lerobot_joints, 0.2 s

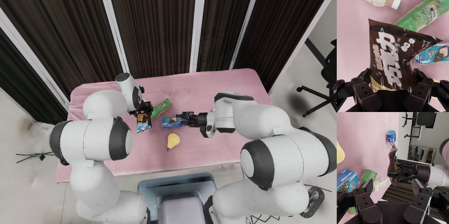R joints 11 -11 -8 -158 96 119 72, 414 -44 230, 29 90 -34, -3 36 93, 70. L joints -9 7 2 -132 -15 139 -41, 517 160 149, 0 -16 -99, 0 -99 16, 74. Camera -140 29 1135, 56 -1 -83, -7 -100 -3
{"right_j1.pos": 11.1, "right_j2.pos": -11.1, "right_j3.pos": -7.8, "right_j4.pos": -157.9, "right_j5.pos": 96.3, "right_j6.pos": 119.5, "right_j7.pos": 72.2, "right_grip.pos": 82, "left_j1.pos": -9.4, "left_j2.pos": 6.7, "left_j3.pos": 1.8, "left_j4.pos": -132.3, "left_j5.pos": -14.6, "left_j6.pos": 139.2, "left_j7.pos": -41.0, "left_grip.pos": 87}

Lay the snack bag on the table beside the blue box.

{"right_j1.pos": 11.3, "right_j2.pos": -12.0, "right_j3.pos": -7.2, "right_j4.pos": -158.0, "right_j5.pos": 96.2, "right_j6.pos": 120.7, "right_j7.pos": 73.3, "right_grip.pos": 82, "left_j1.pos": -12.4, "left_j2.pos": 3.3, "left_j3.pos": 0.1, "left_j4.pos": -132.8, "left_j5.pos": -11.3, "left_j6.pos": 137.4, "left_j7.pos": -50.4, "left_grip.pos": 87}
